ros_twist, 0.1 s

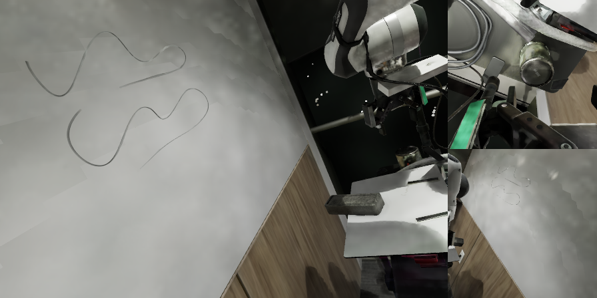R 250 -176 155, 8 -19 -98, 89 45 -1, 83. Camera 239 607 434, 58 -79 -18, -77 -47 -44

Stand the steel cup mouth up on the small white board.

twist: {linear: {x: -0.004, y: -0.036, z: -0.062}, angular: {x: 0.00, y: 0.01, z: -0.16}}
gripper: {position: 0.083}
